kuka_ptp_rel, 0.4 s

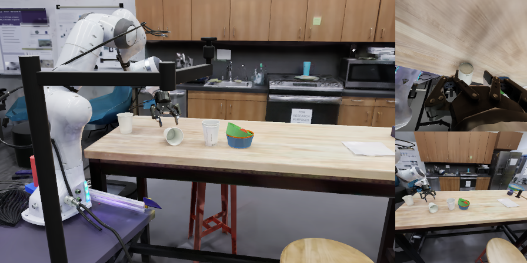R joints -15 29 19 -99 -35 93 150, 533 -106 60, -44 -47 -76, 72 -69 1, 75. Camera -766 -809 481, 88 38 -29, 40 -92 0

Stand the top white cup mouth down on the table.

PTP_REL {A1 -0.34, A2 -0.36, A3 0.14, A4 -0.17, A5 0.25, A6 0.17, A7 -0.16}
GRIP(75.9)
